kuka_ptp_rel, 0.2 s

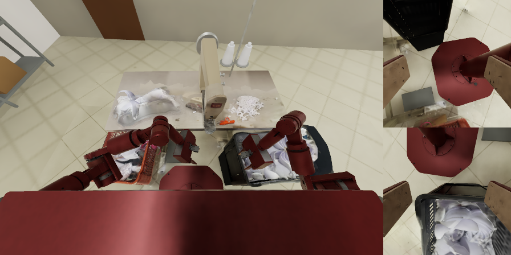R joints 117 -69 -107 -105 50 128 -61, 213 -275 58, -21 18 -96, 97 14 -19, 74. L joints 51 95 -21 -88 -56 80 24, 241 -22 60, -23 -48 -84, -97 22 13, 74. Base. Head 0 63. Camera 80 0 703, 45 0 -89, 0 -100 0

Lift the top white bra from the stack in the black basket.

R: PTP_REL {A1 0.81, A2 2.89, A3 -1.54, A4 0.04, A5 1.78, A6 0.00, A7 1.63}
L: GRIP(73.3)
